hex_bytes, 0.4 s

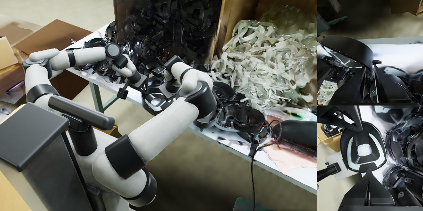R 36 781 835, -20 95 25, 76 -1 65, 0. L -65 802 907, 41 90 11, -68 23 70, 20. Camera 843, 0 70 71, 100 0 0

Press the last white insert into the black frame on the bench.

78B7FD6E67F77FF80099980980B807800800800C3D
